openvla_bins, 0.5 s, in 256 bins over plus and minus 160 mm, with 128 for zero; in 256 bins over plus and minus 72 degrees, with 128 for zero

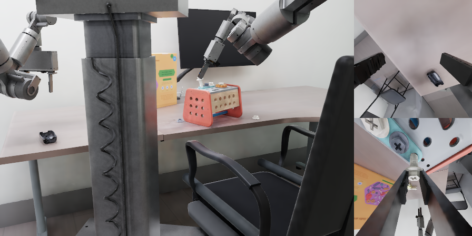R 112 -198 1421, -44 87 23, 0 26 -97, 18. L -605 -127 1351, -2 97 23, 99 4 -12, 96. Camera 369, -1 -97 -24

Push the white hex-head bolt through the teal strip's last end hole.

130 132 129 128 127 131 0 128 128 128 128 128 128 255
